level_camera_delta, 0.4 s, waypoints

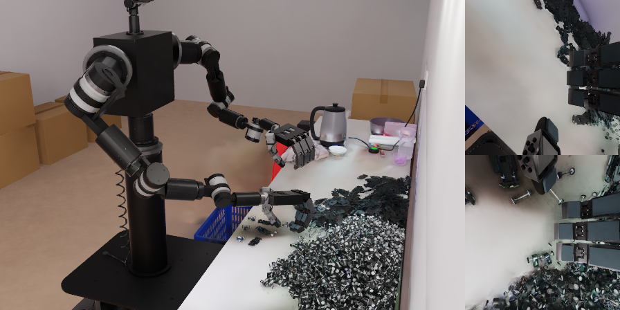R 196 881 1646, -4 99 -16, -96 0 28, 25, tips -109 -68 129, -104 -104 123, -73 -115 126, -51 -134 120. L 248 781 2007, 12 99 7, 93 -9 -36, 46, tips -109 63 133, -110 115 134, -86 134 134, -64 154 126. Camera 907, 0 34 94, 100 0 0

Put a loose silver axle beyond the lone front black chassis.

R472497445499529499499t500500500i500500500m501501500r500500500 L500500500500500500499t500500500i500500500m500500500r500500500
